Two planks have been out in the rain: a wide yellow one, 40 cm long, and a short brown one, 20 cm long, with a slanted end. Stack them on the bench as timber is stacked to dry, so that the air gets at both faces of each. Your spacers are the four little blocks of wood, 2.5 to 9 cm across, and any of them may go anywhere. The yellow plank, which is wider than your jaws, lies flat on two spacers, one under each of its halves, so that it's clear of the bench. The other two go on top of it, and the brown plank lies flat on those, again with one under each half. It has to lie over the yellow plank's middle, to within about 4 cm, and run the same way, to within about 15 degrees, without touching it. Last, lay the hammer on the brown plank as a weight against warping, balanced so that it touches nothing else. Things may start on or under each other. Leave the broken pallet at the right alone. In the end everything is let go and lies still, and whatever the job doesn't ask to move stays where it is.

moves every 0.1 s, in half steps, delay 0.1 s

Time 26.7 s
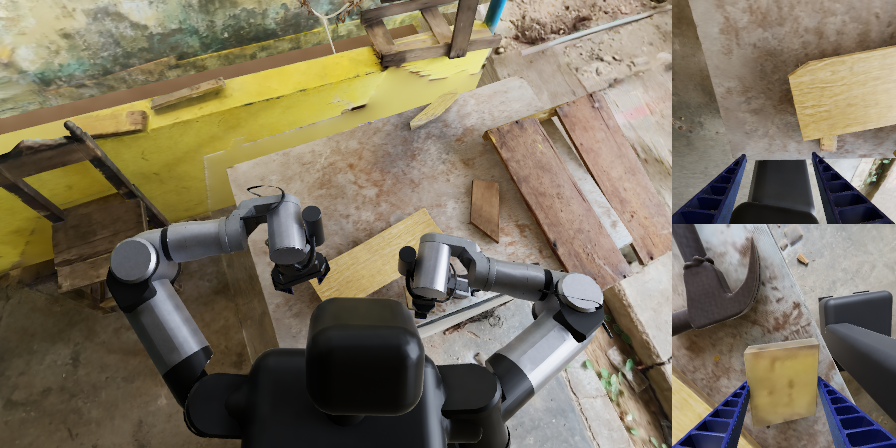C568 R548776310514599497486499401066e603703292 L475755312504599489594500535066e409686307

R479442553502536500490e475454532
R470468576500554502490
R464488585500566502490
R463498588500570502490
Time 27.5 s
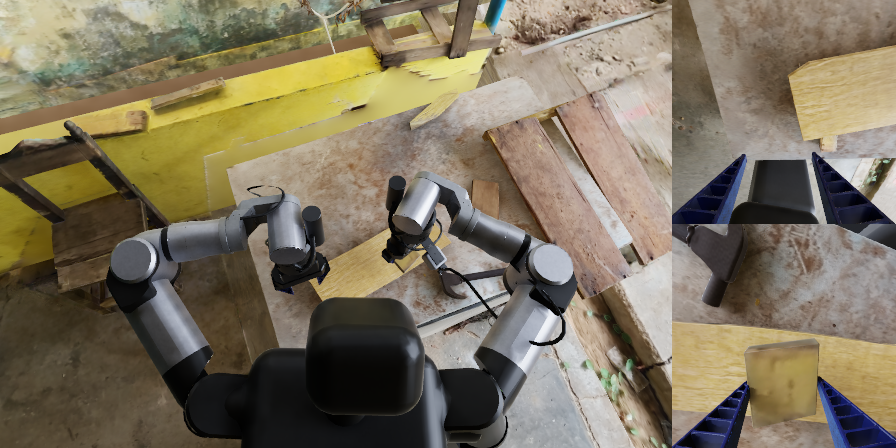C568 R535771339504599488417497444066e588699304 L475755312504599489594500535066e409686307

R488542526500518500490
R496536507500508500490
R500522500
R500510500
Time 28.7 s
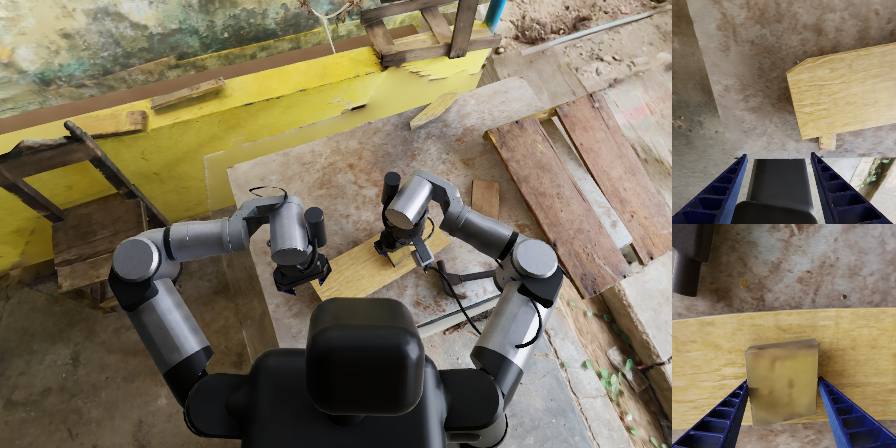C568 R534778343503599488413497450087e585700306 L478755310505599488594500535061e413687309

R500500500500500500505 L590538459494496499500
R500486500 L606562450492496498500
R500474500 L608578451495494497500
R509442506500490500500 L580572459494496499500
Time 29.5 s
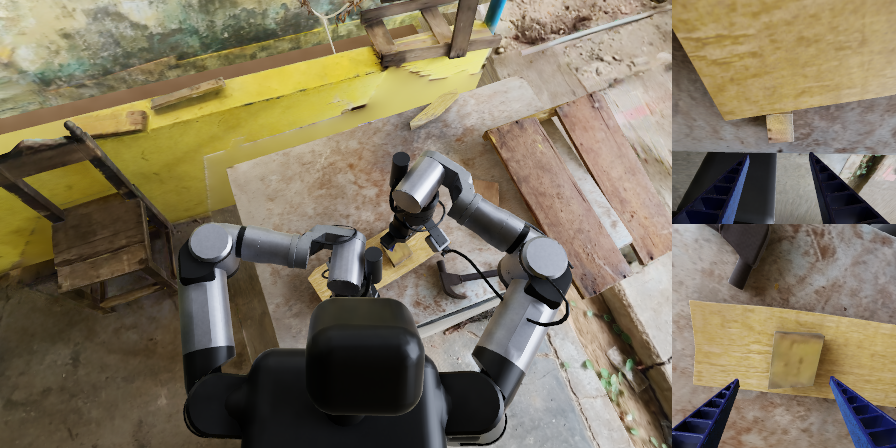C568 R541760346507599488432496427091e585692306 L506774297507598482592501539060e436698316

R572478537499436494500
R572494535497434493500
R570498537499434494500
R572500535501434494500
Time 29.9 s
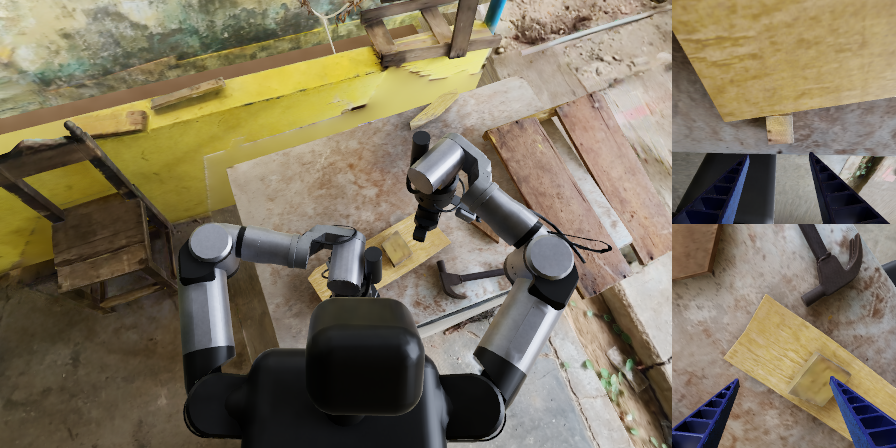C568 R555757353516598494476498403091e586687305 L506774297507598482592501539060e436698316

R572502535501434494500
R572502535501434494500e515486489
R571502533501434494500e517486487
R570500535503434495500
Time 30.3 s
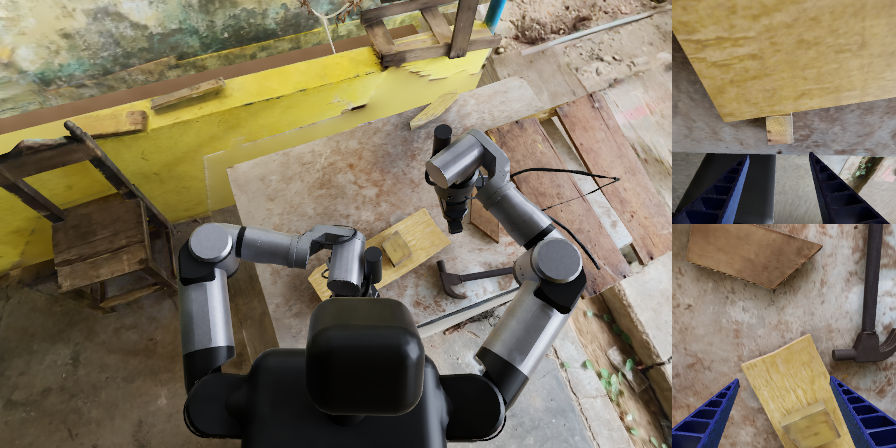C568 R570757361520598504527499404091e589686303 L506774297507598482592501540060e436698316

R570502535503434495500
R573504533503434495500
R570502535503434496500
R570502535505434497500
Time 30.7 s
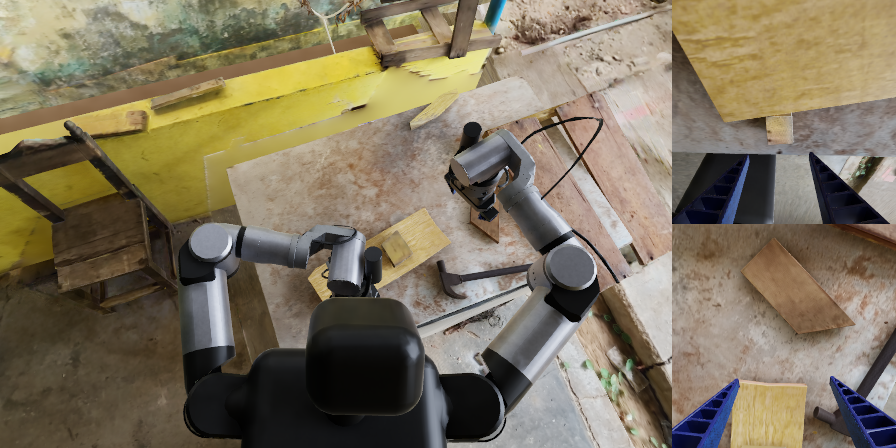C568 R585757369517597519576499435091e595686299 L506774297507598482592501540060e435698316

R570500535507436497500
R569502533504438499500
R563502531504438499500
R550502523504456501500
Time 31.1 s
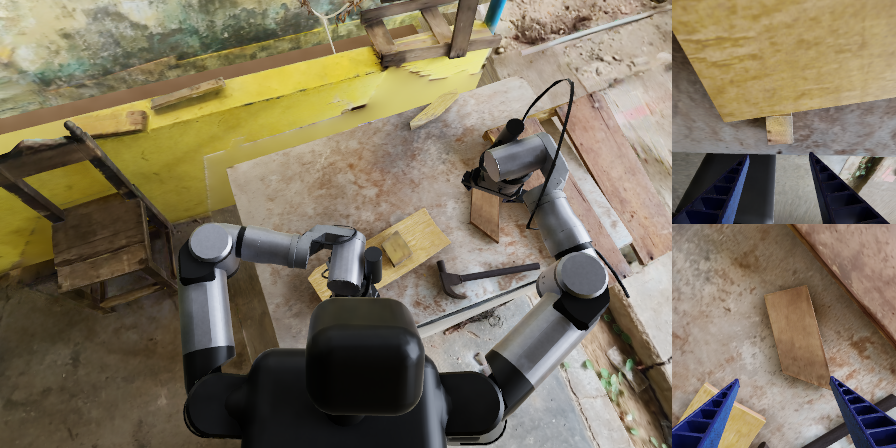C568 R597757375508596527596499473091e598687297 L506774297507598482592501540060e435698316

R538502516502472500500
R518502510502486500500
R504502503
hold
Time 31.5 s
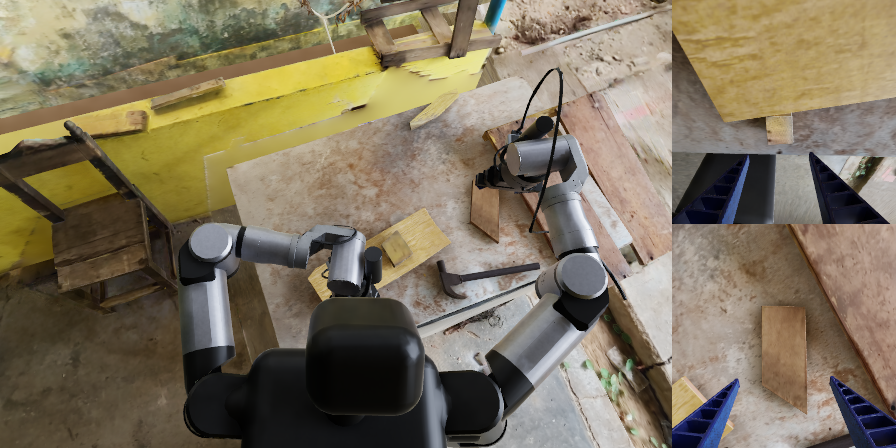C568 R602757378504595529599500485091e598688296 L506774297507598482592501540060e435698316

hold
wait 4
L500514500498498500500
L502526498
L501536496
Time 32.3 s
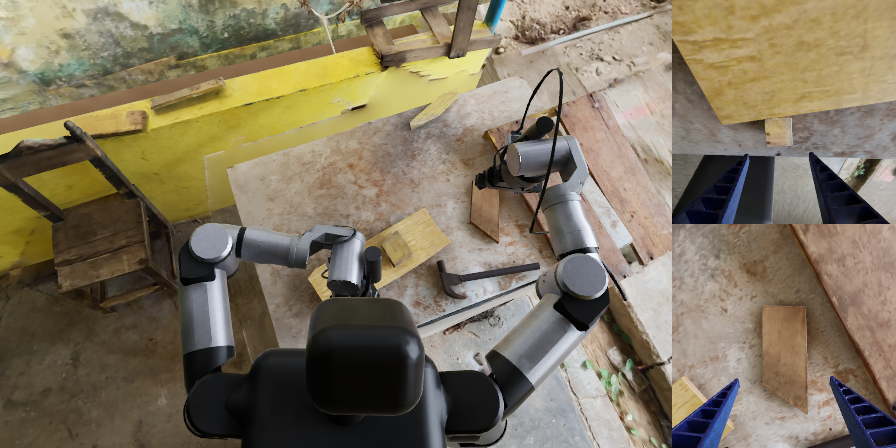C568 R602757377504595529599500485091e598688296 L506777297507598482591501541060e435700316

L501538496
L498536498
L498532498
L500522500
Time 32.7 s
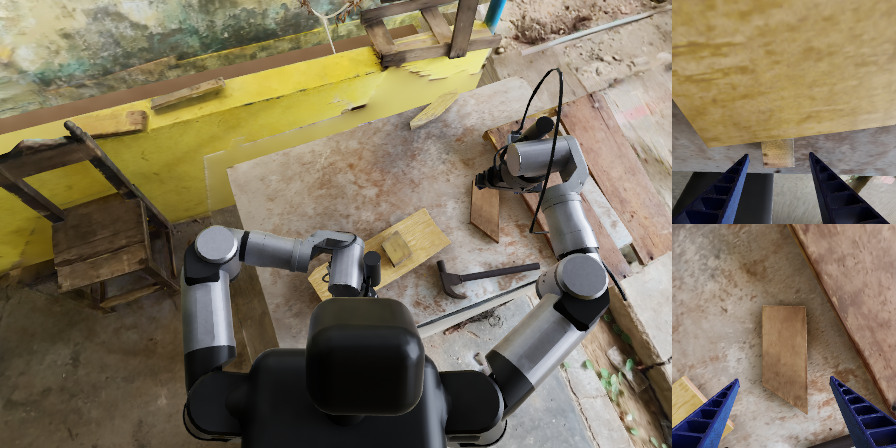C568 R602757377504595529599500486091e598688296 L506784297507598482591501541060e436703316

L500514500
L500506500500500498460
L498502498500500498460
L498500500500500500460
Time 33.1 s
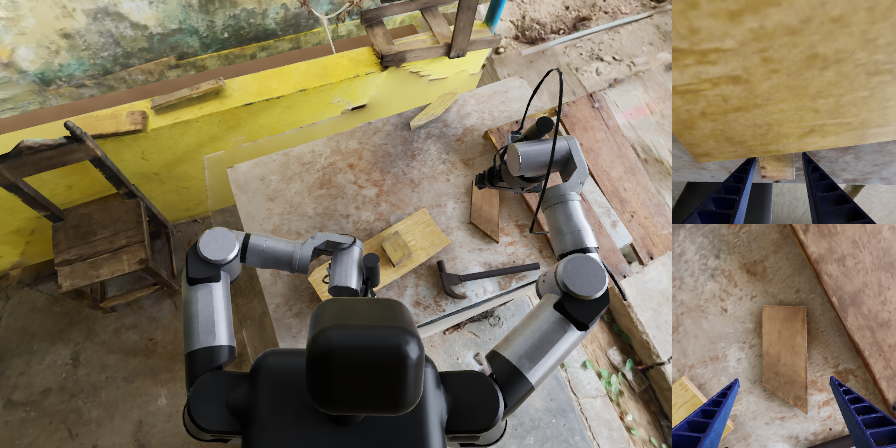C568 R602757377504595529599500486091e598688296 L506786297508598482591500541032e436705315

L500500500500500500469
L500500500500500500469
L500500500500502500469
hold
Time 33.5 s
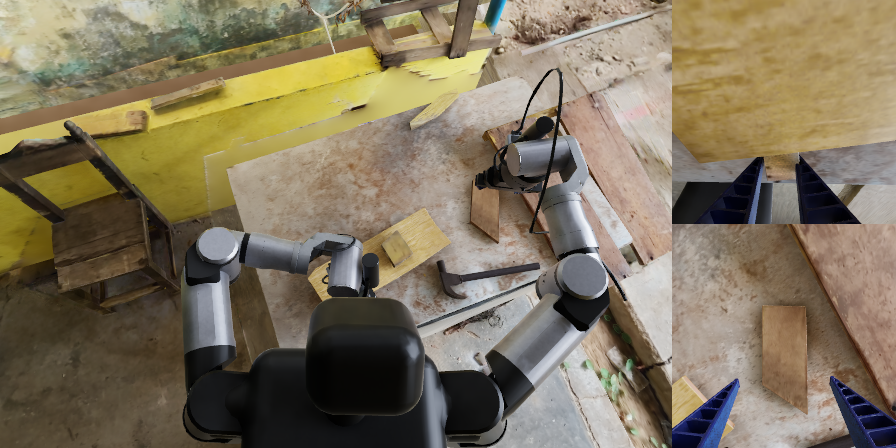C568 R602757377504595529599500486091e598688296 L506786297508598482591500541032e436705315

hold
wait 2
L500486500
L500474500
L502442509
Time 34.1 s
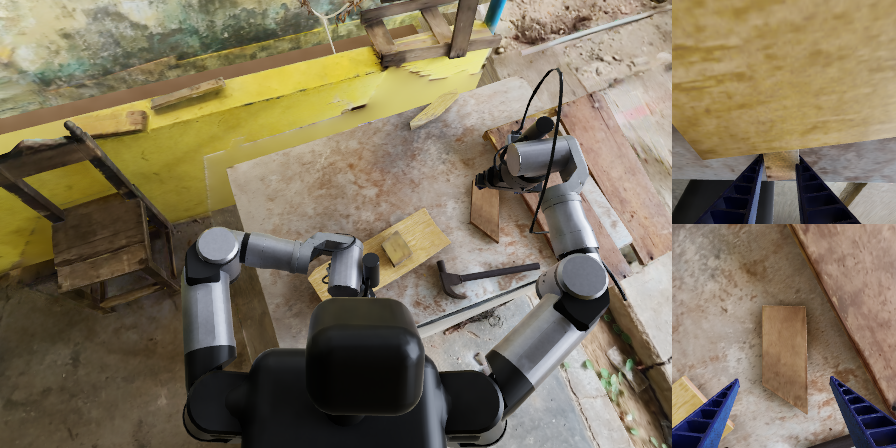C568 R602757377504595529599500486091e598688296 L506784296508598481592500540032e436703316

L503418515500498500490
L510414549502494500490
L515426579504492501490
L520458610504488503490
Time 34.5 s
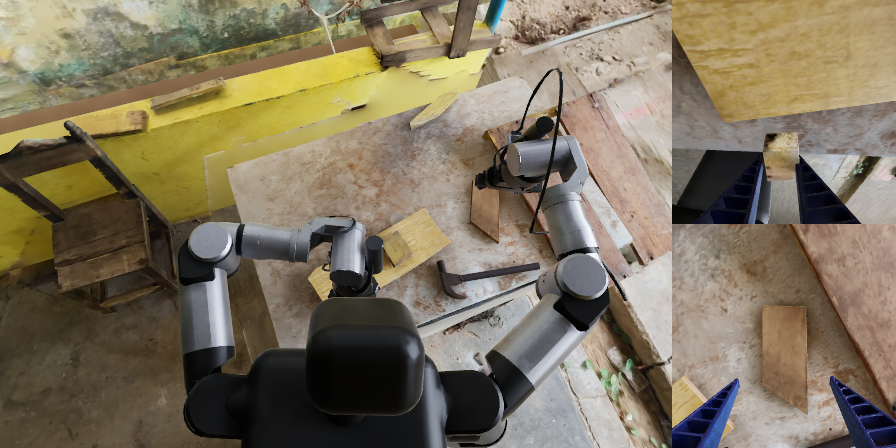C568 R602757377504595529599500486091e598688296 L507769305507598482590502543032e438697316

L523486625503486505490
L517522608501486504490e547522501
L511544586502488502490e541534498
L505548544500494502490
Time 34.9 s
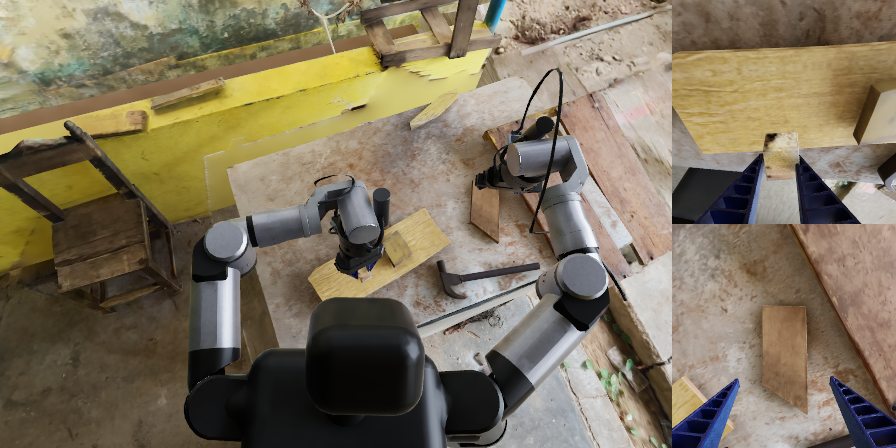C568 R602757377504595529599500486091e598688296 L511771326506598484587503549032e445697316

L502540519
L502526502
L500514500
L502504500
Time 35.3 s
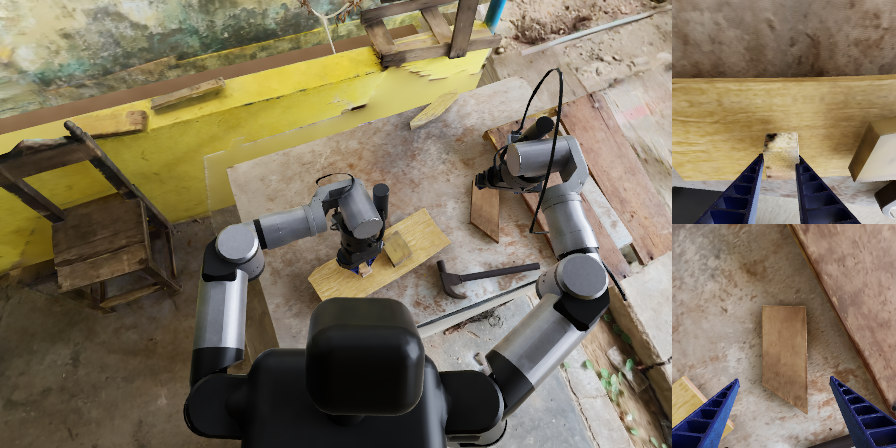C568 R602757377504595529599500486091e598688296 L511777328505599484587504550032e448701316

L500502500
hold
hold
R502510500500498500512 L500500502500498498528
R504522499500498500512 L500500502500498500528
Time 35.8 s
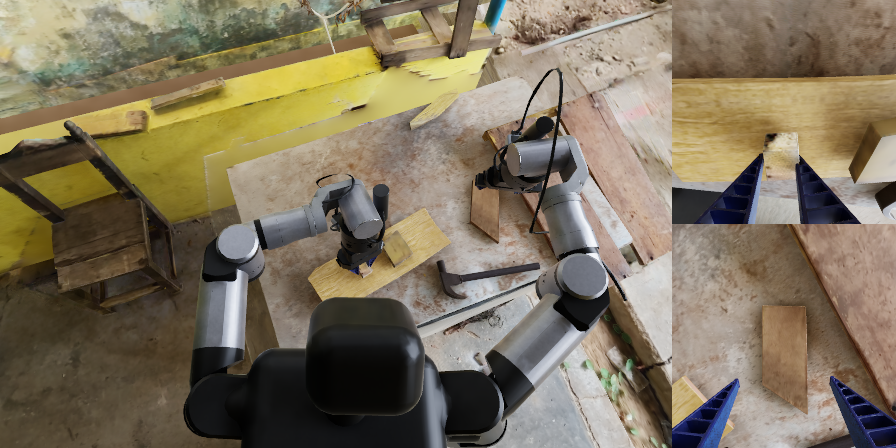C568 R602758378504595530599500486096e598689296 L511777328506599484587503550035e448701316

R502548498498500500508 L500500500500500500524
R500570498 L502500500500500500506
R501584496 L500486500
R503582496 L500474500
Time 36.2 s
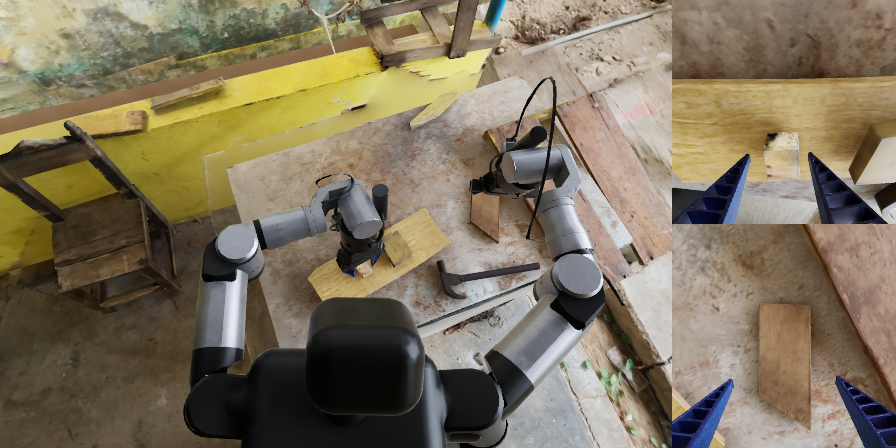C568 R602770378504595530599500487102e598693297 L511777328505599484586504550059e446700316

R500560498 L481442502502502500500
R503536496 L463418503
R502516498 L427412507506504501500
R500508498 L397420505508508502500
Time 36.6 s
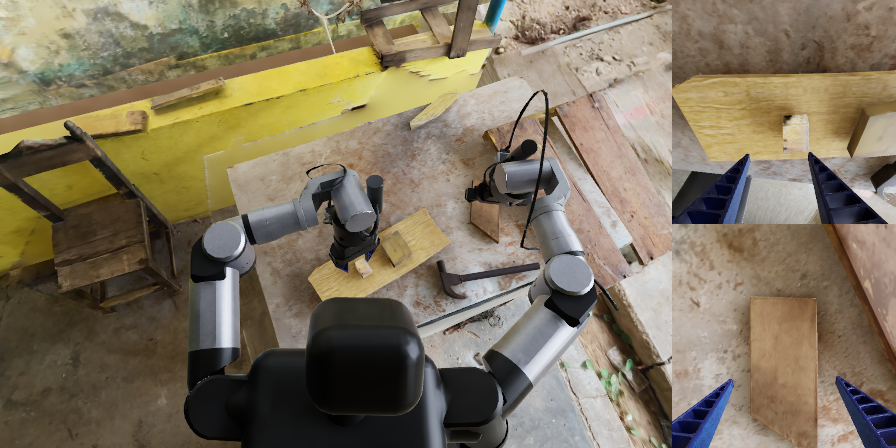C568 R602778377504596529599500486102e598697297 L503762329505599485587503549059e438694315

L374450507509510504500
L371474504509512504500
L371494502509510504500
L375498503510510502500
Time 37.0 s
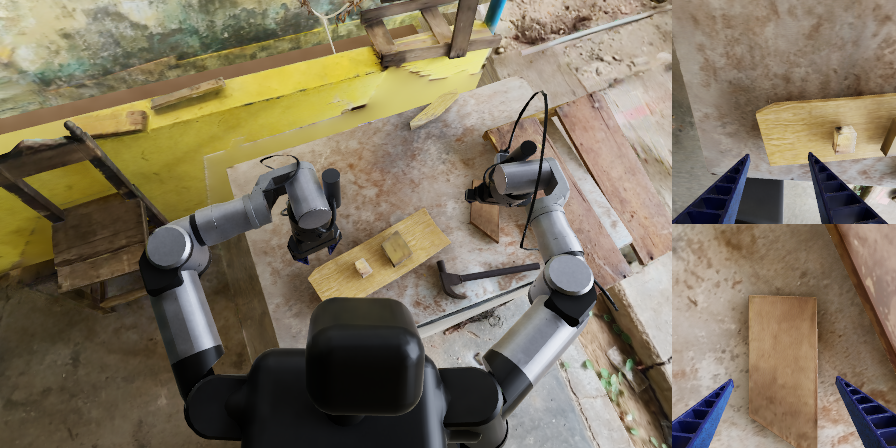C568 R602778377504596529599500486102e598698297 L476755331501600492590502543059e418687311

L406502501506508501500
L433502500504504503500e452480468
L467500499e477480483
L488500500
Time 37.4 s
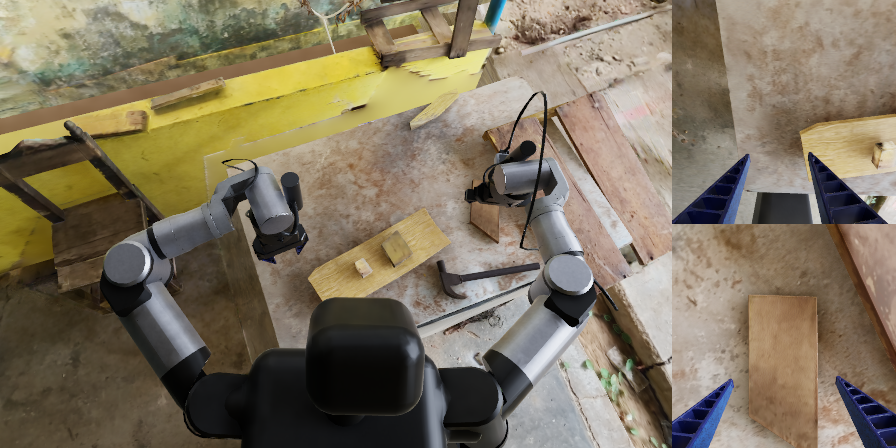C568 R602778377504596529599500486102e598698297 L461755331499600496592502539059e406685305

hold
hold
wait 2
R500512502
R502524502
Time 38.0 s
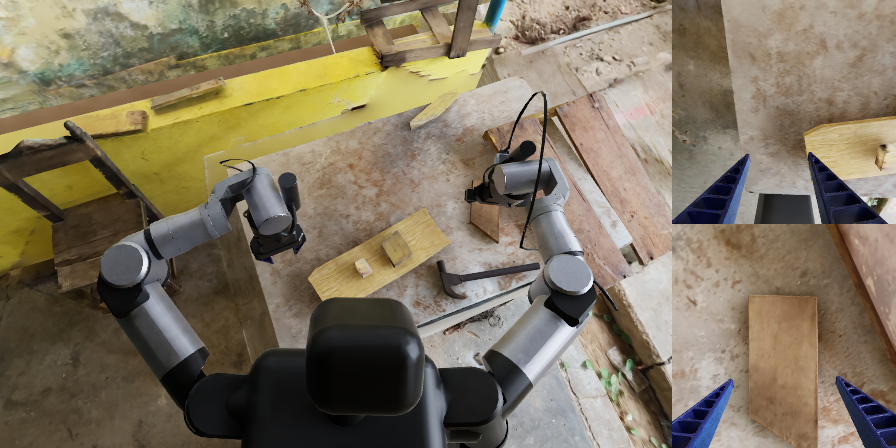C568 R602779378504596529599500486102e598698297 L461755331499600496592502539059e405684304

R502532498
R504530499
R502524498
R502516498
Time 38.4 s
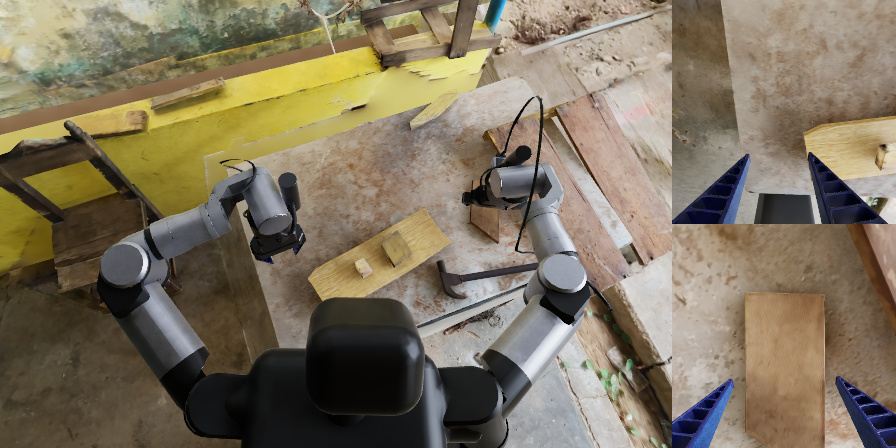C568 R602785378504596529599500486102e597701298 L461755331499600496592502539059e405684304

R502508498500500500460
R502502498500500500460
R502500498500500500460
R502500500500500500460
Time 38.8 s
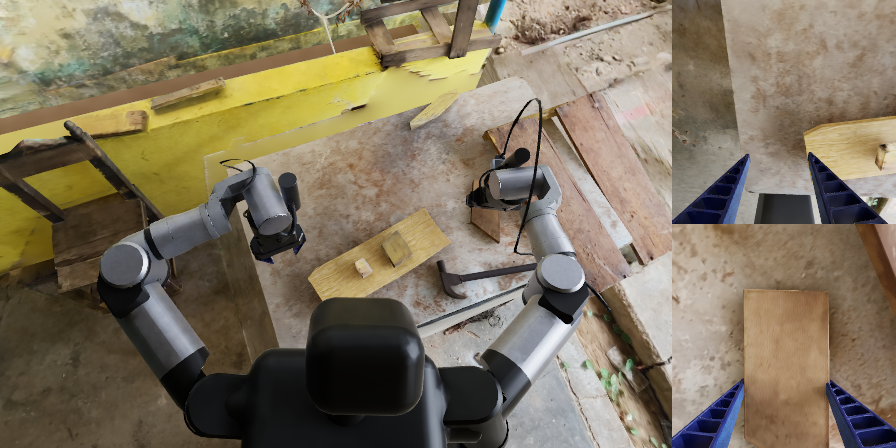C568 R602786378504596529599500486078e597701298 L461755331499600496592502539059e405684304

R502500500500500500460
R502500498500500500460
hold
hold
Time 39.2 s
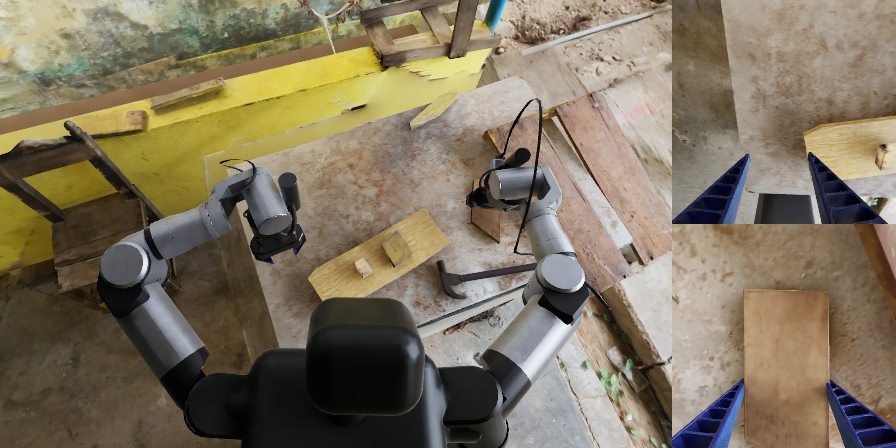C568 R602786378504596529599500486078e597701298 L461755331499600496592502539059e405684304

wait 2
R496488497
R493474496500504500490
R464440485500512500490
R438414473500518500490
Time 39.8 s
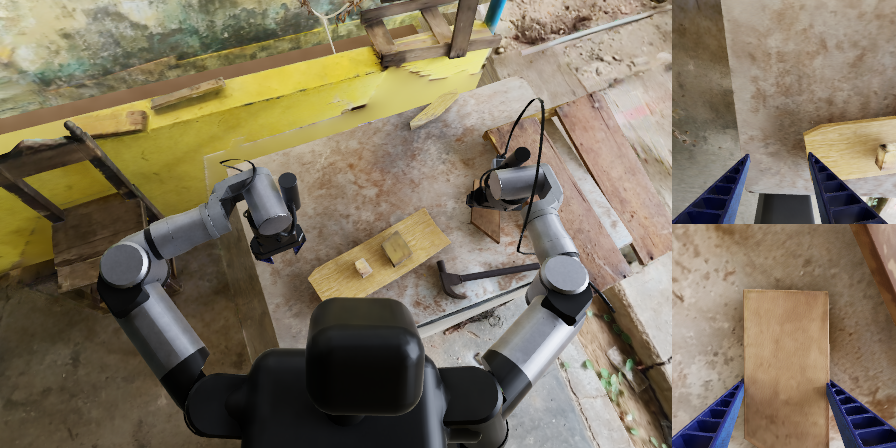C568 R600781375506596528598500480078e599697296 L461755331499600496592502539059e405684304

R403408458502524502490
R385416446500532502490
R376444440500530502490
R375468442500532500490e485494513
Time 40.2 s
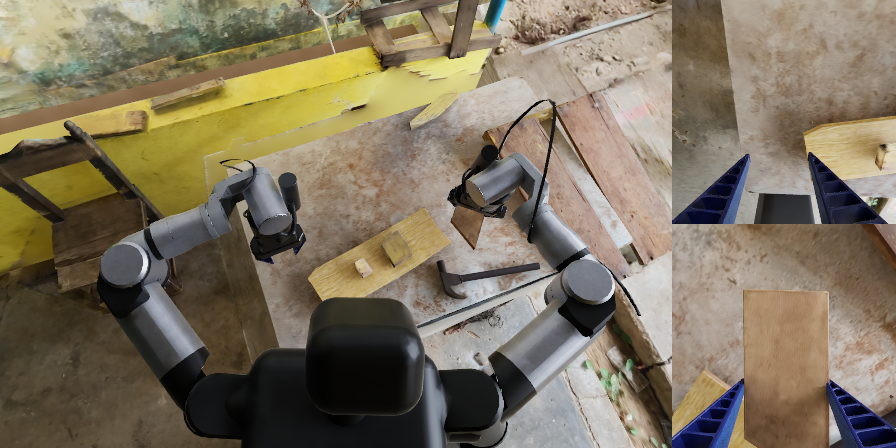C568 R578765365510596526590502457078e601689294 L461755331499600496592502539059e405684304

R378488436498534500490e474510525
R371494441502532502490
R376496440502532502490
R376494440500532502490
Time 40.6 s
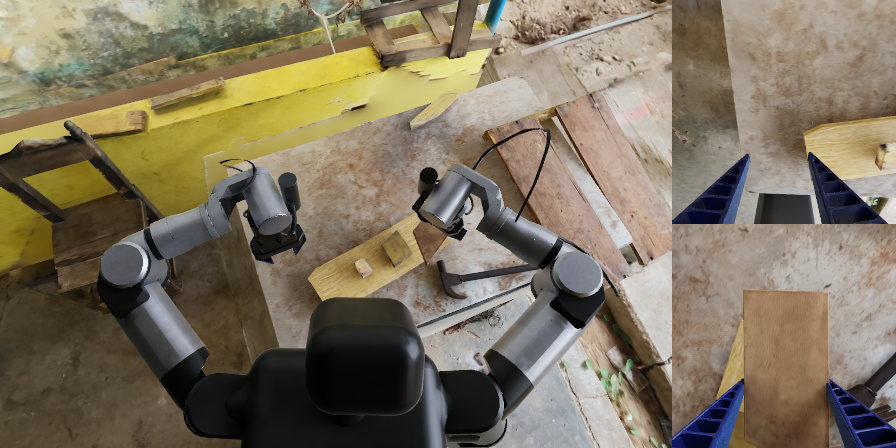C568 R554764352516596522574503433078e594690300 L461755331499600496592502539059e405684304

R378496440500532502490
R379496441500534500490
R402512449500528500490
R422526462502520500490
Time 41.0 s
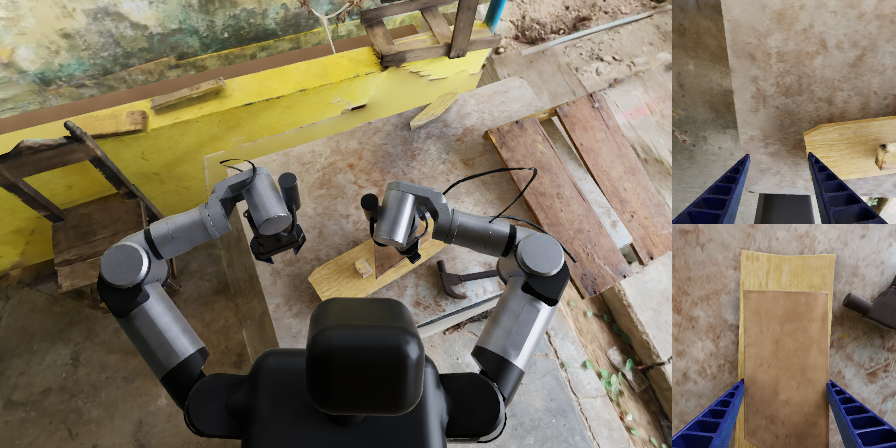C568 R530765340519597517556503417078e581692308 L461755331499600496592502539059e405684304

R461534480500512500490
R482536490
R496528499e493492503
R496516497e494482501
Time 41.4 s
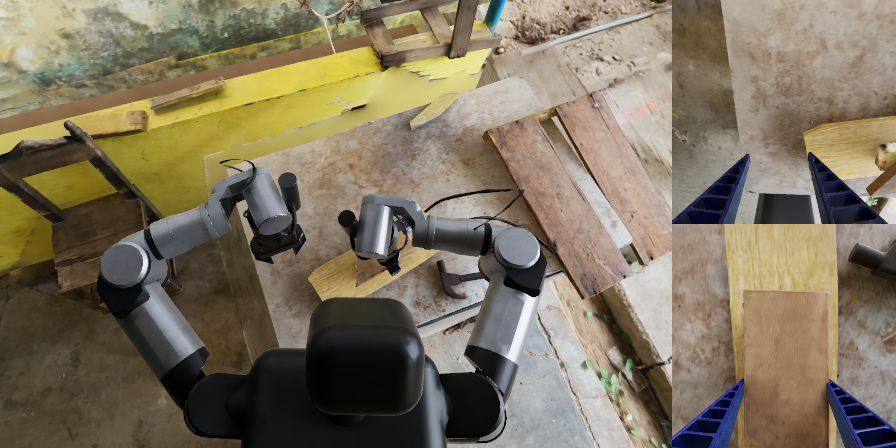C568 R524772336520597515551503414078e575694311 L461755331499600496592502539059e405684304

R501502504
hold
hold
hold
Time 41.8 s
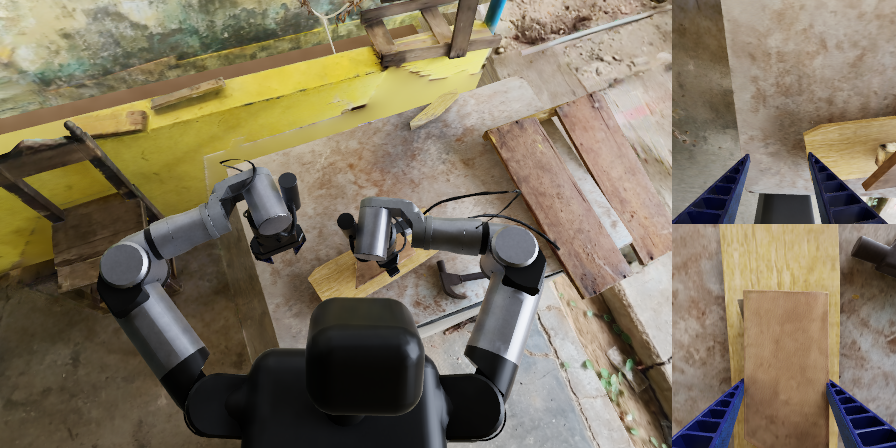C568 R524772337520597516551503414078e575693311 L461755331499600496592502539059e405684304

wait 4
R500500500500500500526
R500500500500500500526
R500500500500500500523
R500500500500500500505
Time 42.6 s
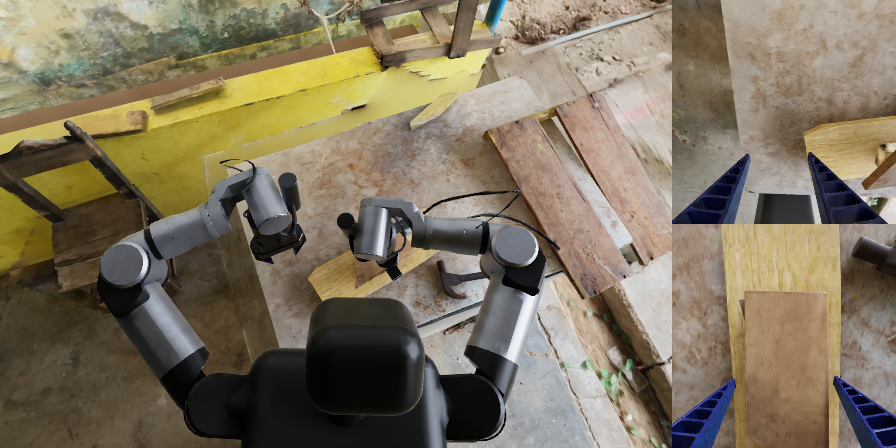C568 R524772337520597516551503414102e575692311 L461755331499600496592502539059e405684304

R500486498
R502474498e500470498
R525454497500504500500e521458488
R546442495500508500500
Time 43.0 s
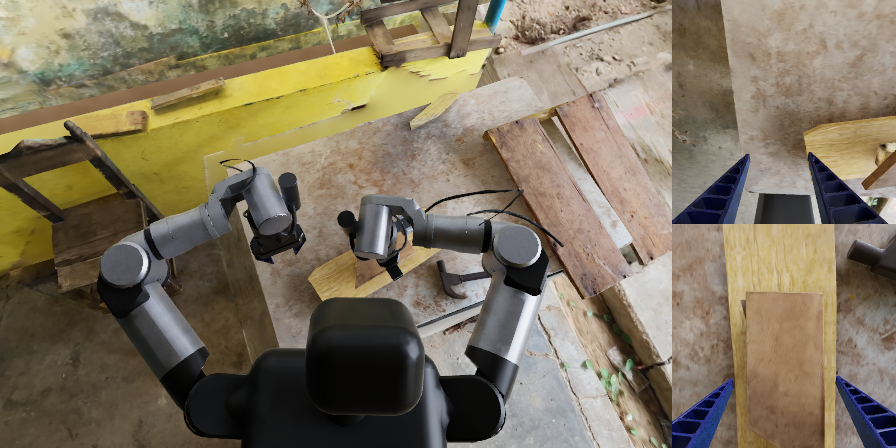C568 R526767336520597515550503413102e578688309 L461755331499600496592502539059e405684304

R584458487500514502460
R610478480497518504460
R628496473495520505460
R628500473494520507479
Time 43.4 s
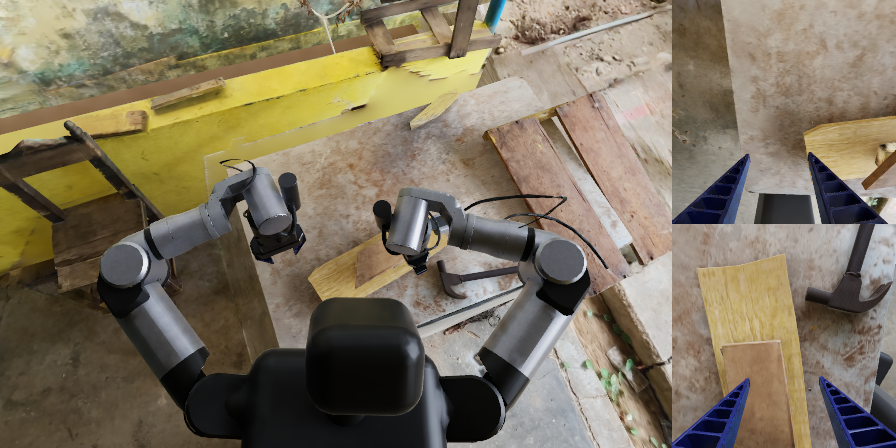C568 R547761333519598511539503408058e593683298 L461755331499600496592502539059e405684304

R632514472495522505491
R630524472495524505500
R626550471495522505500
R622572472495522505500
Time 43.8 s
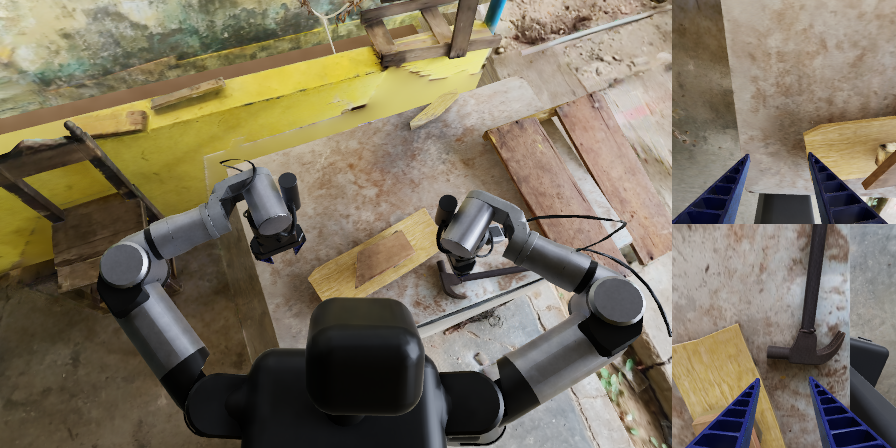C568 R573766329516599506523502403050e609682282 L461755331499600496592502539059e405684304

R595570477495516503500
R566556485498512502500
R530530492
R513512495
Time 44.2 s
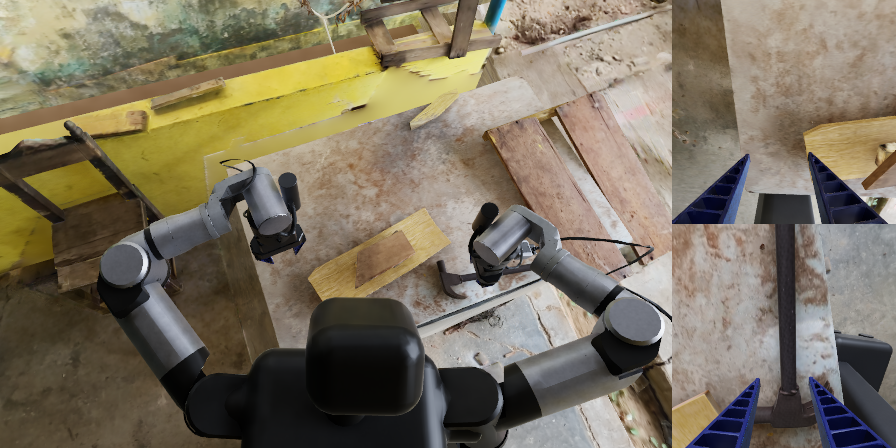C568 R587777325514599502514500401050e614683274 L461755331499600496592502539059e405684304

hold
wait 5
R500516500
R500530498
R501538496
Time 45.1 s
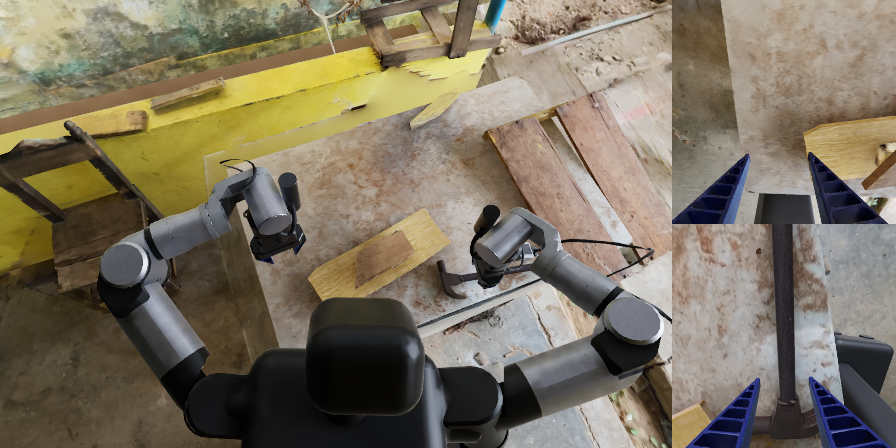C568 R588780326514599503515501401050e614684274 L461755331499600496592502539059e405684304

R500538498
R500530498
R501520496
R500508498500500498460
